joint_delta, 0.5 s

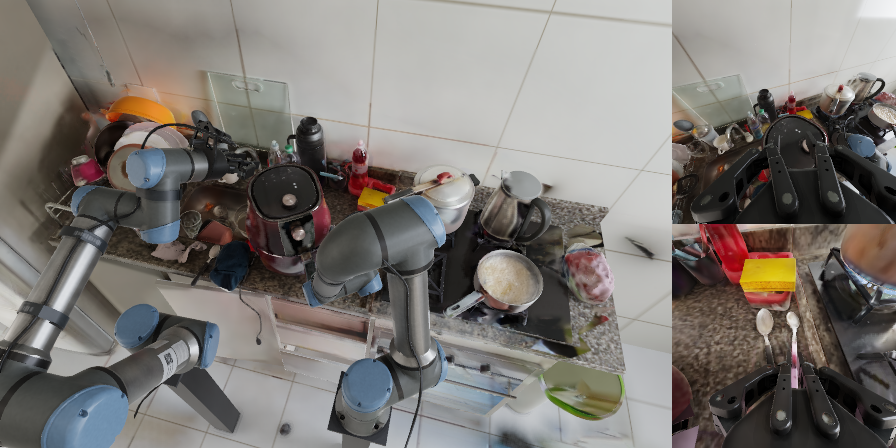R joints -53 -112 -139 9 63 40, 537 -216 31, 60 -11 -79, -19 -98 0, 11. L joints -87 -52 -121 -45 70 14, 391 99 484, 76 -31 -57, -37 -93 0, 43. Camera -301 -312 1227, 59 15 -79, 25 -97 0

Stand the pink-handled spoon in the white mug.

R528597473419486529489 L500500500500500500501
